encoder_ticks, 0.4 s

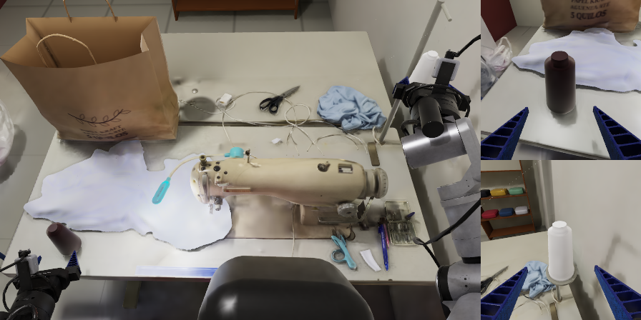R joints -58 -52 13 -77 -18 53 -52, 696 -425 391, 94 -26 -23, -27 -96 -1, 96. L joints 21 29 27 -98 78 22 133, 362 537 77, 91 16 -37, 17 -99 0, 91. Camera -3 0 1021, 59 4 -81, 3 -100 -3
1387,1453,2191,1172,1847,2650,1459,96,2286,2382,2350,935,2936,2298,3556,91

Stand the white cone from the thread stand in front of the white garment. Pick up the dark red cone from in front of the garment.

1324,1485,2211,1306,1847,2582,1424,93,2227,2392,2331,1006,2953,2287,3592,90
